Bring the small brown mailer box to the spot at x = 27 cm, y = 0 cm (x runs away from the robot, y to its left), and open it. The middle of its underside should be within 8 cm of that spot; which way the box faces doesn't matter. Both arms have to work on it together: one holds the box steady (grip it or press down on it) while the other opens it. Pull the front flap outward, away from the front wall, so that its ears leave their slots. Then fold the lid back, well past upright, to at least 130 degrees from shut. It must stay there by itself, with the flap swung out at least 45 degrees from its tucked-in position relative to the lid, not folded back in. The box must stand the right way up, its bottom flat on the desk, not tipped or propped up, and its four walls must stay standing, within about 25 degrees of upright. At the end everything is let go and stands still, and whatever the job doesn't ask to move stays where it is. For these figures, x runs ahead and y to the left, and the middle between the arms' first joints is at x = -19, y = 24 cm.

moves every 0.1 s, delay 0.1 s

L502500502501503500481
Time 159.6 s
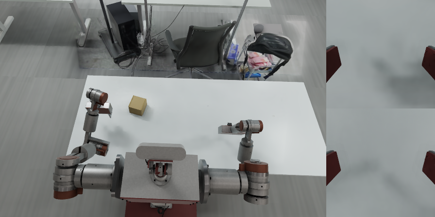C562 R611827373500597524600501495084e624812301 L397824401500600500600500497084e388800340

L504500504502506500481
L507501509505512501493
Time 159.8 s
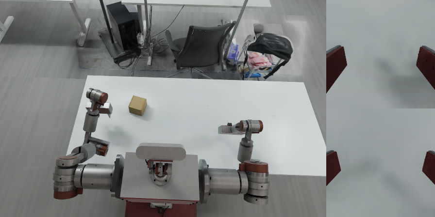C562 R611827373500597524600501495084e624812301 L398824402500600501600500495070e388800340

L510502513508518502500
L513502516510522501500
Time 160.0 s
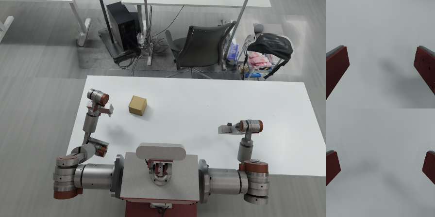C562 R611827373500597524600501495084e624812301 L399824404499600506599502484067e386801339

L515503518511526500500
L517503521512530499500
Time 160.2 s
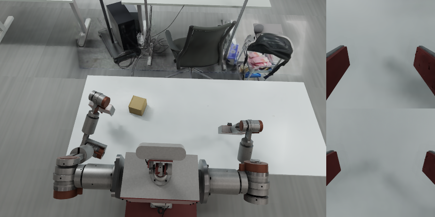C562 R611827373500597524600501495084e624812301 L402825408500599515594505467066e383801338

L518503523513532498500
L519503524514534495500
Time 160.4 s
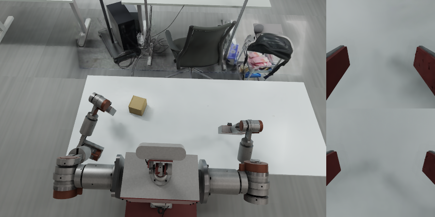C562 R611827373500597524600501495084e624812301 L406825413506597524583508445066e378801336

L520503524514536493500
L520503524513536491500
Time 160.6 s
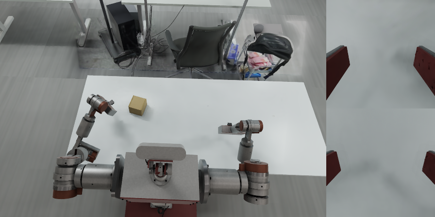C562 R611827373500597524600501495084e624812301 L411825419518593531565512425066e372800333

L521504524511536489500
L520503523509535488500
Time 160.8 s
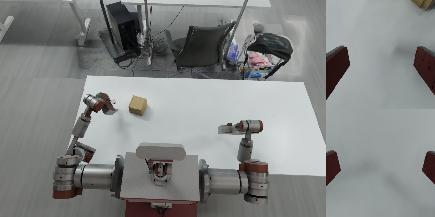C562 R611827373500597524600501495084e624812301 L415827424534588532542516411066e366799333

L519501522507534487500
L518499521505531487500
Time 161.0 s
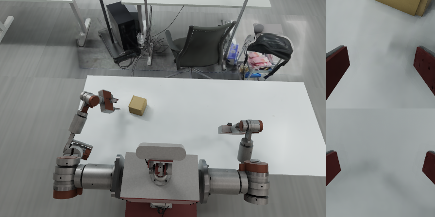C562 R611827373500597524600501495084e624812301 L420828428550583526517520403066e363795336

L518498520503529488500
L515497517502524489500
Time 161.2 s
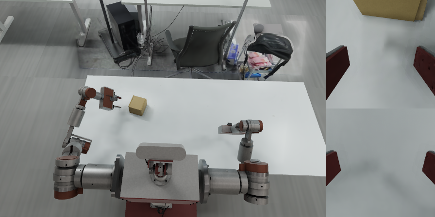C562 R611827373500597524600501495084e624812301 L422829433562577515496522403066e363789343

L514496514501520490500
L510497509500513494500
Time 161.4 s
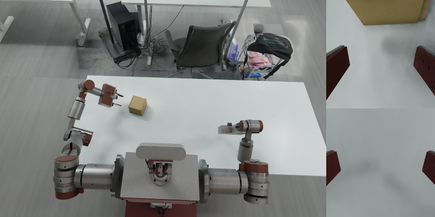C562 R611827373500597524600501495084e624812301 L425829436569572505481525405066e365782352

L508496506500508496500
L504498503500504498500
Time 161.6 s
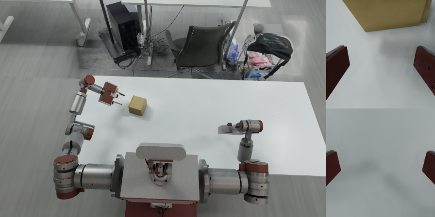C562 R611827373500597524600501495084e624812301 L426829438572570499473526407066e368777358

L502497501
L502498500
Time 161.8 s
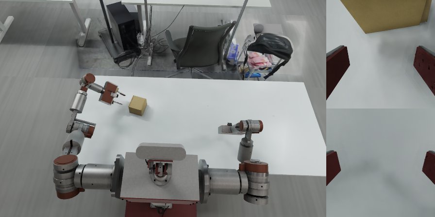C562 R611827373500597524600501495084e624812301 L427829438572569497472526408066e370775359

L502499500
L502499499
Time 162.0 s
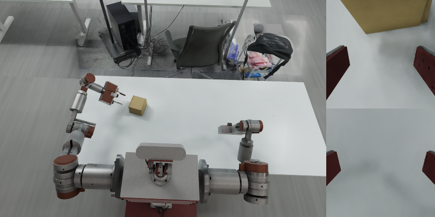C562 R611827373500597524600501495084e624812301 L427829438572569497472526408066e370775359

L502499499
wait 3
L505501498
L509504496
L517506494
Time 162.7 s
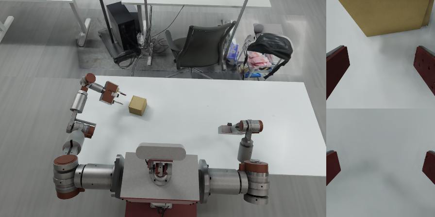C562 R611827373500597524600501495084e624812301 L429828438573569497472526408066e370776359

L524508492
L527507490
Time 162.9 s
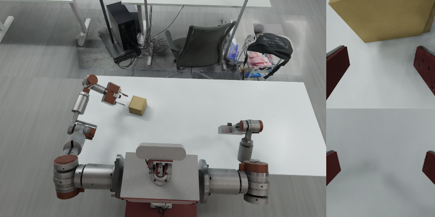C562 R611827373500597524600501495084e624812301 L433830436573568497472526408066e371778358

L527505490
L529503492500502499500
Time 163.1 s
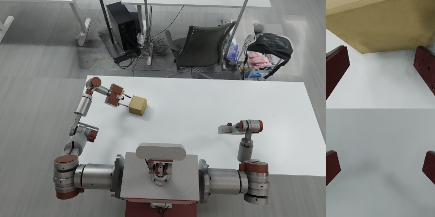C562 R611827373500597524600501495084e624812301 L439831434573568497472526408066e374782356

Re507498500 L530501492500503499500
Re508498500 L532500491500503500500
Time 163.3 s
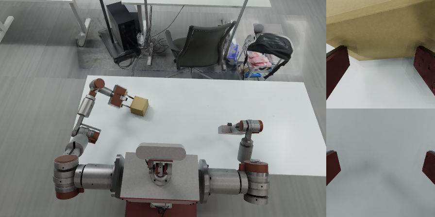C562 R611827373500597524600501495084e624812301 L445831432573568496470526408066e376784355

L534501491500503500500
L535500490
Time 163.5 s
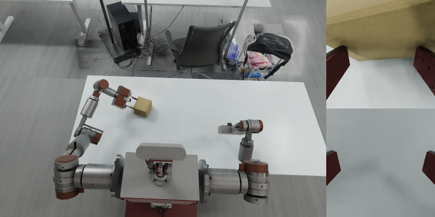C562 R611827373500597524600501495084e625812301 L452832430573568494468526409066e380785355

L536500488500502500500
L538500487
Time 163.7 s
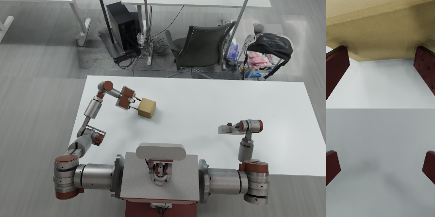C562 R611827373500597524600501495084e626812301 L460832428573568493467526409066e383787355

L540500487
L541500486
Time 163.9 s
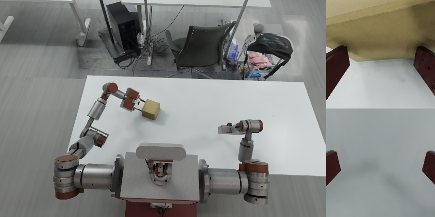C562 R611827373500597524600501495084e626812301 L468832425573568492466526409066e388789354

L542500485
Re507498500 L543500484499500499500
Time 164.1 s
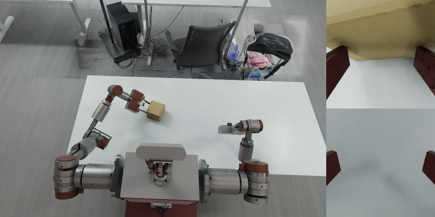C562 R611827373500597524600501495084e626812301 L477832421573568492466526409066e392791352

Re508498500 L543501483497499498500
R499500502502499500500 L544501483495498496500
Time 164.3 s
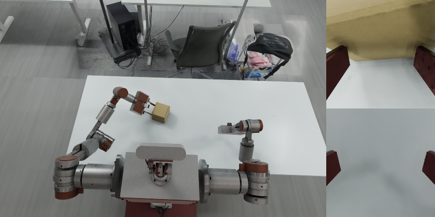C562 R611827373500597524600501495084e627812301 L486832418573567492467525409066e397793351

R496501504503499500500 L544501484494498495500
R492502508505497500500 L544501484493497494500
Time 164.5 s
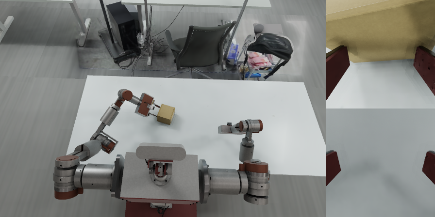C562 R610827374500597526600501495084e627812300 L495832414576565490469522407066e403795349

R489502512508496500500 L544501484492497493500
R486503513510495500500 L544502485491496493500e517503495
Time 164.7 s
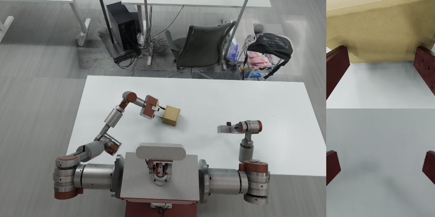C562 R609827376500595531600501498084e627812298 L505832410579561488472518406066e408796347

R483503514512494500500 L544501486491495493500e514503495
R481504514513494501500 L541501487493494493500
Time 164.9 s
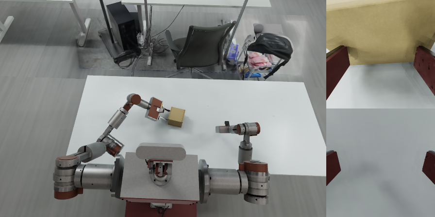C562 R606828380499592539600500502084e626813294 L514833407582556488477513404066e412797346

R481505513513493502500 L540501488493493493500
R481505511513493502500e508501468 L539501489494493493500
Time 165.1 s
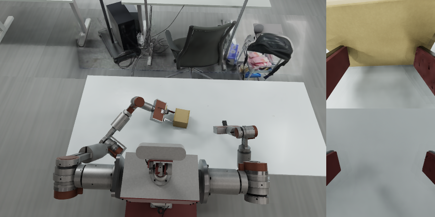C562 R603828383497587548600500507084e626814288 L523833404586550488482508402066e416799343

R481504508513494502500 L537501490495493494500e508505491
R482504503512494502500 L538501491496492495500e505505492
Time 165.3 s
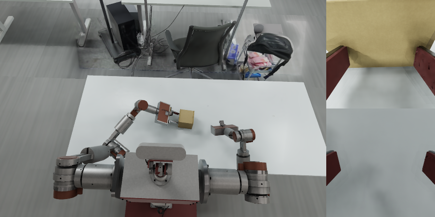C562 R598829386493582557599500512084e626815281 L532833401589546491488504401066e420800340

R483504499510494503500 L537501493497491496500
R482505494511494503500 L532502495498491498500
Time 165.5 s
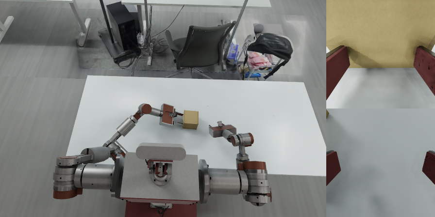C562 R594830387489576564599500516084e627815273 L539833400590543496495502400066e422802338

R481505490512493503500 L530500495499493498500e507502494
R480505485512493504500 L516494497500496495500e492501503
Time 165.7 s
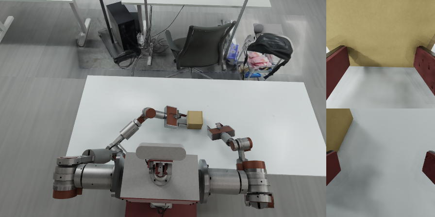C562 R591830387485569571598499521084e628813264 L547834398591541501501500400066e425803335

R480505483512493505500 L503488500501498493500
R480506481511493505500 L497476501501499487500
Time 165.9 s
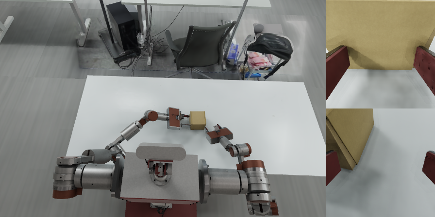C562 R587830384480561577596499526084e630811254 L549832398593537503504500400066e424803334

R481505481511494505500e513482462 L495464501501500480500e487505497
R483504482509494505500e512483470 L498467501500500481500e491502500
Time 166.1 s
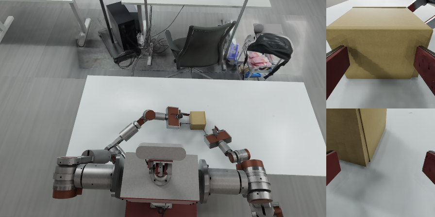C562 R583831381474553581595498531084e632807245 L549825398597525504503501400066e422804333

R486505483507495505500 L502473502500500485500
R490503488505497504500 L504479502500500489500
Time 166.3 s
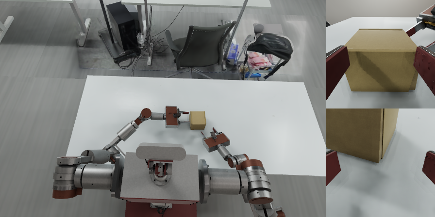C562 R579831378470546583594498535084e634804239 L548819399599513504504501400066e420805333

R493503491503498503500 L506482501500500491500
R496501495 L503492501499500495500e499497505
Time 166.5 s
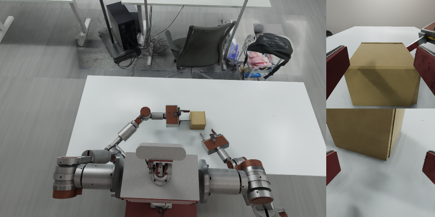C562 R577832376467543584593498537084e637802237 L549814399600505504504501400066e422805333

R498501498 L501498500e494498506
R498501499
